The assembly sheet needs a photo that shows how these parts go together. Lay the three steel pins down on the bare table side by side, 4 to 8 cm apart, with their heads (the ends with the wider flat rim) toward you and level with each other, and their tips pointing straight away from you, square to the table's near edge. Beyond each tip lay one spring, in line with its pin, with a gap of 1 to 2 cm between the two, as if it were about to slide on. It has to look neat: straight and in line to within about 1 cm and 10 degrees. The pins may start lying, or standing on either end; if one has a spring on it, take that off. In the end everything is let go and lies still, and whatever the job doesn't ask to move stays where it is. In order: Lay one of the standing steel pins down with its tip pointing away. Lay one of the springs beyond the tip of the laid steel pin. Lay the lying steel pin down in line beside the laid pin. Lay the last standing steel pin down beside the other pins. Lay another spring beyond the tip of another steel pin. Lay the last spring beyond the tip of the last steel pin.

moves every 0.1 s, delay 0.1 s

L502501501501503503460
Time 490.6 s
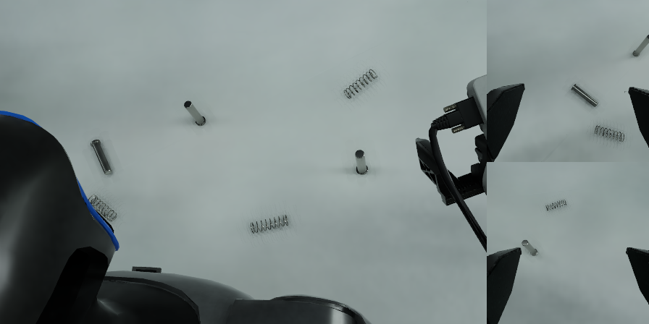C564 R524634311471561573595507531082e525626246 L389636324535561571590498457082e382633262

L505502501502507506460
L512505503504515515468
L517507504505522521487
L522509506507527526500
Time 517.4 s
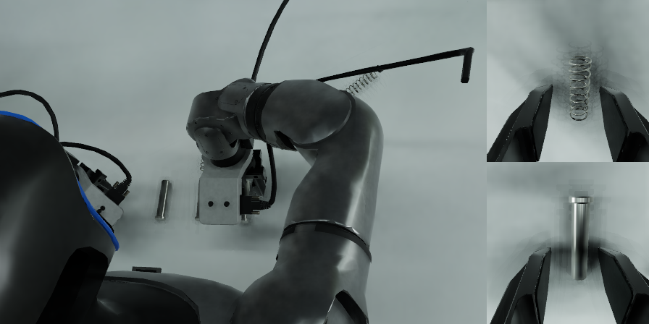C564 R459679311500598479400502509036e495611302 L403679311500600500434500425032e376612279

R505477510504506499500 L499501497499500500468
R513473520509513498500 L499501497499499500475
R528476534516521495500 L499501497498499500486
R536480542519526493500 L499501497498499500486
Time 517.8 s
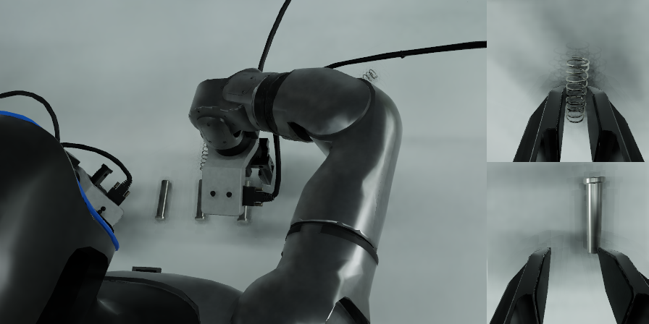C564 R467671318503599489404506526036e501606302 L402679311500600500434500425015e376612279

R543484550522528490500 L501494498499502500486
R545486553523529490500 L503486500499504500490
R548490554524529489500 L516480510499516499490
R550492556525530489500 L527478519499527499490
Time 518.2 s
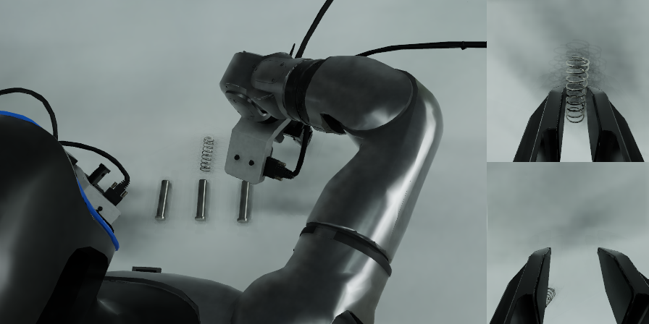C564 R481669331515599507416509554036e506604301 L403675311499600499429499429015e377612281

R545497552523527490500 L533485523499534499490
R541500545520525491500e494514500 L530491523500535501490
R526501531514517494500e493513501 L527500521499533502490
R517498523511512496500 L526503521499532503490
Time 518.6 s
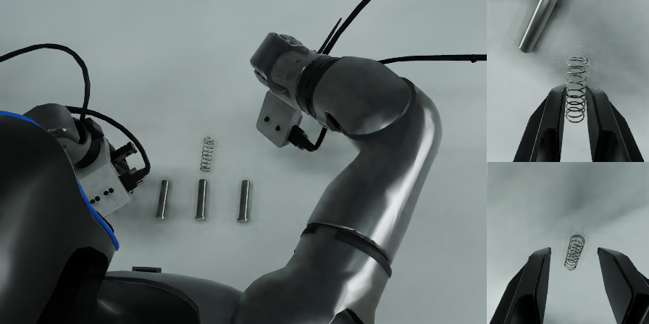C564 R495671343531593521435505576036e505606300 L417671320502600500407502464015e383616290

R508495515507506498500 L523508520499530503490
R503495509504503500500 L521510519499529502490
R501495507 L515514515499524502490
R500495506 L512516512500520502490
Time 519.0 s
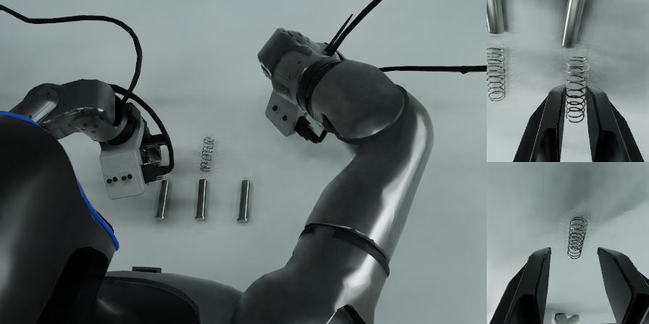C564 R497671346534591523439503579036e504608300 L426674327501600499400501498015e392620298

R500496505 L504514507500511502490
R499496505 L501511504500505501490
R500496504 L499505503
R500496504 L502501502
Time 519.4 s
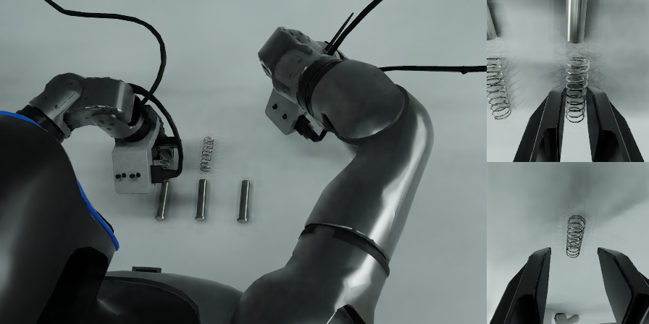C564 R497671346533591523440502580036e504608300 L427678328499600498400500507015e397621301

R499497503 L502499501
R500498502 L502499501
L502499501
L502499501
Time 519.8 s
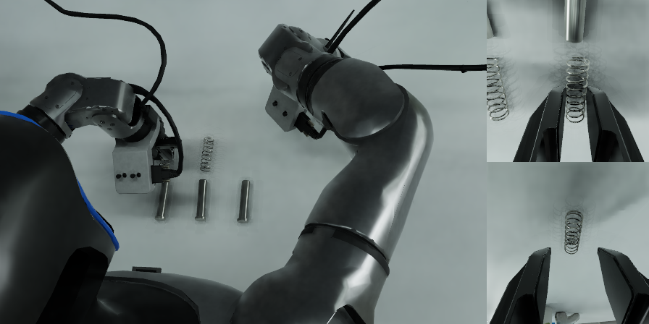C564 R497670347533591524440501580036e504608301 L427678328499600498400499507015e397621301

L502499501
L501499502
L501499501
hold
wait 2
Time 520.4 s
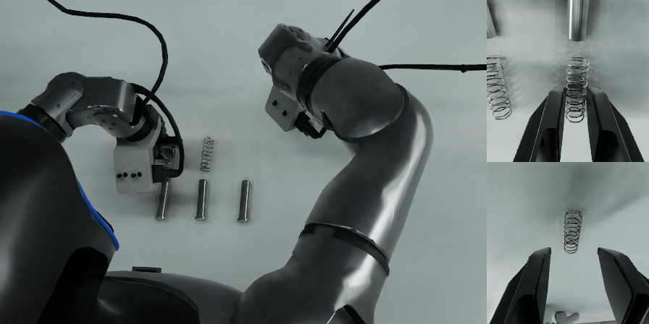C564 R497670347533591524440501580036e504609301 L427678328500600498400500507015e398621301

R503508502 L500502502
R506517505500501500500 L499504503
R510522506 L499504503501500500523
R513522504 L499503501500500500523
R512516503 L500501500500500500519
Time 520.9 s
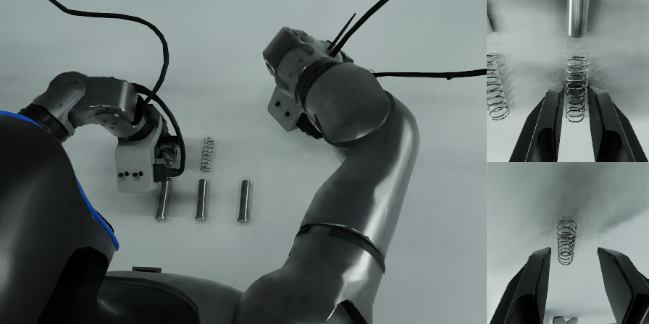C564 R498675349532591525440500580036e501611301 L427679329500600499400500507033e398621302

R509512501
R507507499499501498487 L499492500
R505504498499501498487 L499484500
R504503497499500499469 L484472500497488496540
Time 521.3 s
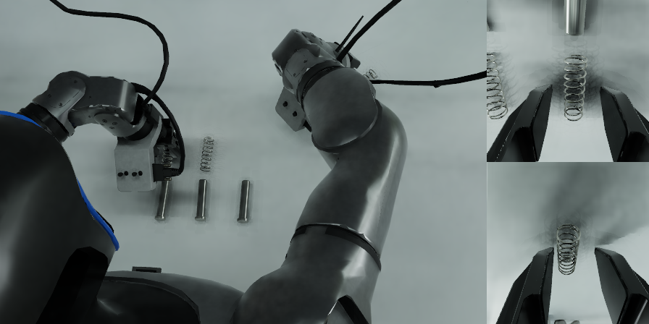C564 R499677350533591525440500580024e499613301 L427677329498600499400498508037e396619301

R504503497499500499476 L470464500495475492540
R504503497499500499486 L451462502494462488532
R503502497499500499486 L446465503493457485514
R501496497499500499486 L451477503493461486505
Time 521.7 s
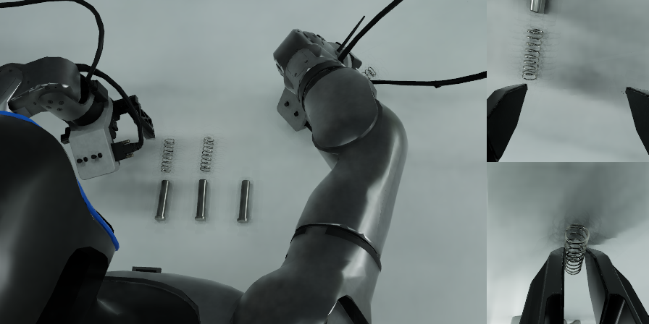C564 R500677350533591524440500580015e500613301 L408664331509599494407506464081e388613297

R500491497 L460487503494467487500
R492487494500494499490 L476496502496478491500
R483483493501489500490 L484500501498485494500
R472484487501483500490 L493500500499493497500
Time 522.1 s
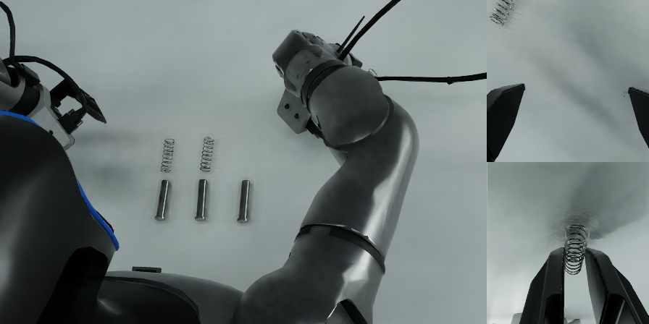C564 R499675348533591525437502577015e503611300 L400663332518598493419511443081e385611294

R464486483501480501490 L497500500500496498500
R452489476501474501490
R445490472501470501490
R434496466501464501490
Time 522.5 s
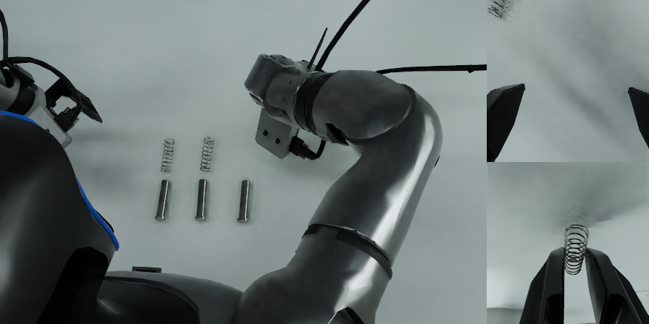C564 R485671340524591533417501556015e505608300 L399663332519598493420511441081e384611294

R430500462501461501490
R434509464501462501490 Le499494501
R444514470501466501490e479517502 Le500494501
R467514484502479501490e486516499 L499501499
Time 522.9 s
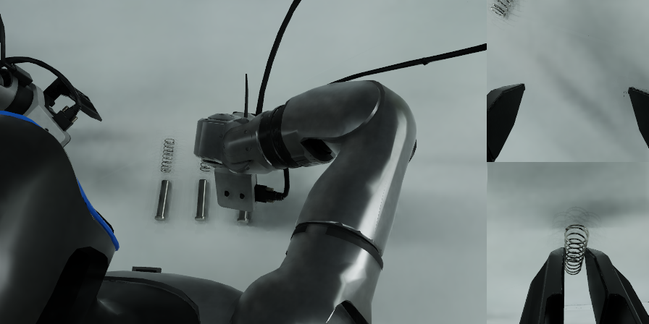C564 R463674328507592540401501516015e500609302 L399662332520598494421513440081e384610294

R484511494501490501490 L500502498
R496503502
R497501500
R496500499
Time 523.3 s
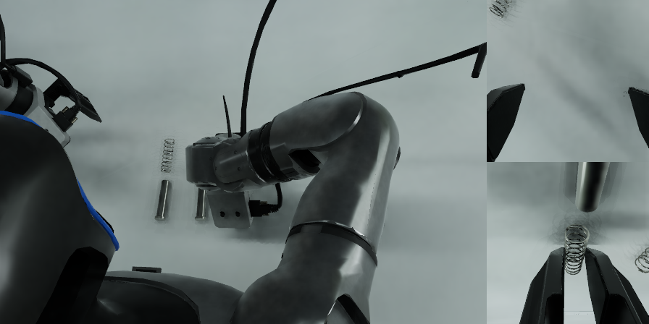C564 R460677327504591541400501508015e497612301 L399663332520598493421512440081e384610294

R496500499
R496499499
R497499500
R497499500
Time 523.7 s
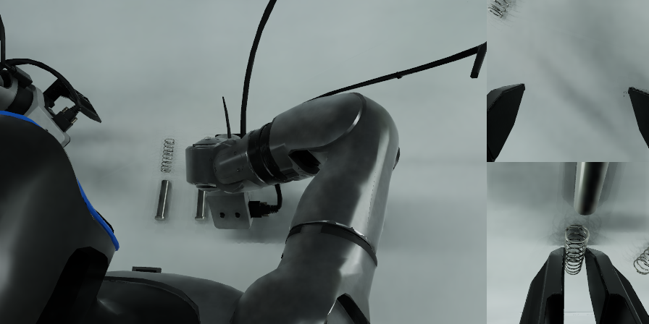C564 R459677326504591541400501507014e497613301 L399663332520598493421512440081e384610294

R498499500
hold
hold
hold
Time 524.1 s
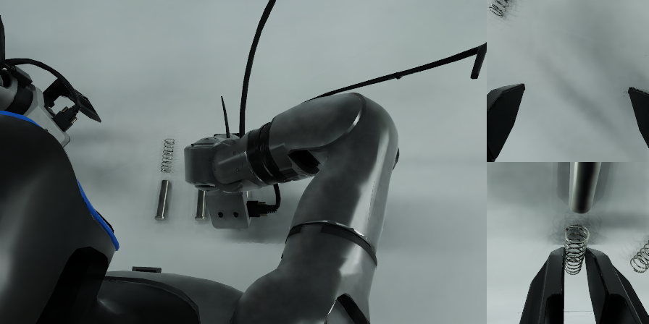C564 R459677326503591541400500507014e497613301 L399663332520598493421512440081e384610294

hold
R500501498
R500502497
R500502497500500500523
R500502498500500500523
R501501498500500499518
R501500499
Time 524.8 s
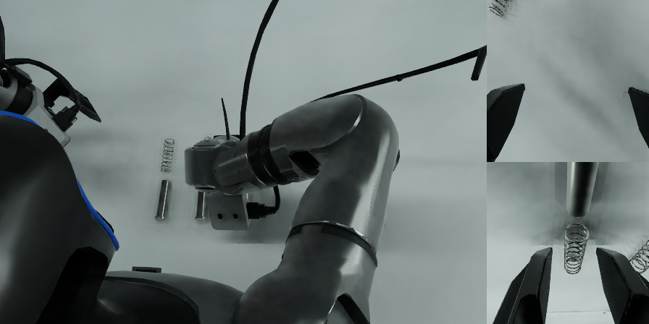C564 R459677326503591541400500507036e497613301 L399663332520598493421512440081e384609294

R501493499
R501485499
R515476499500500500540
R530471498500500500540
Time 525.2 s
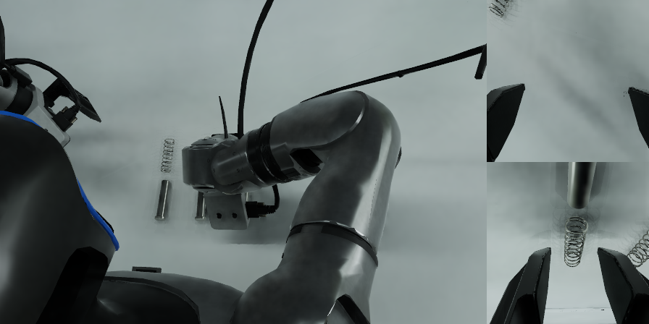C564 R460673326503591542400500507049e501610301 L399663332520598493421512440081e384609294

R543473495499500500532
R543477491499498501513
R546481492
R548483492
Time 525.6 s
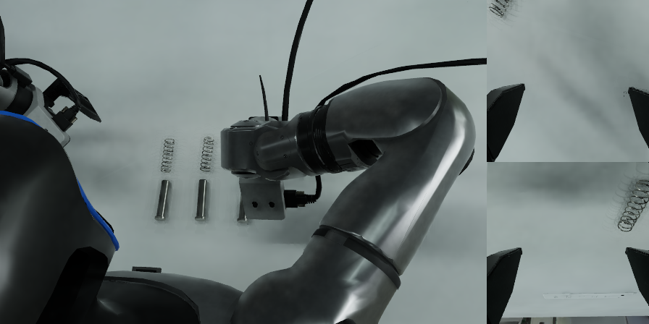C564 R478664325504591542401500510081e514601295 L399663332520598493421512440081e384609294

R546489493499497500500
R544495492498497499500
R531502494498497499500
R523505495
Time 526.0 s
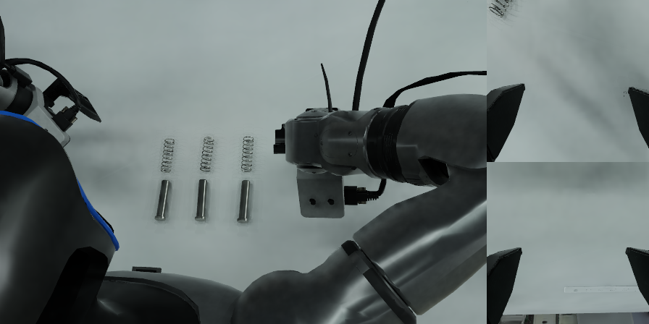C564 R493661323503591542400500508081e524594286 L399663332520598493421512440081e384609294

R511505498e506503492
R509504499e504504495
R503501501
R503499503
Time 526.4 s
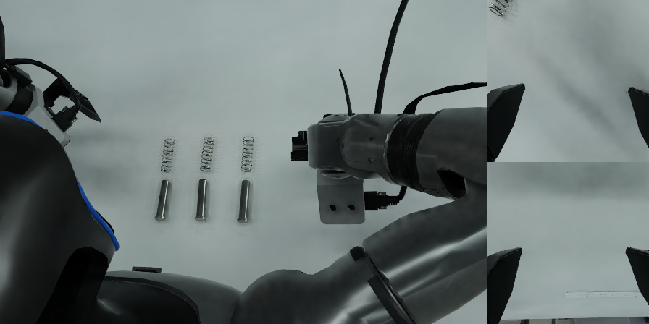C564 R495662322502591541400499506081e526594283 L399663332520598493421512440081e384609294

R503500501
R503500501
R503500500
R502500500
hold
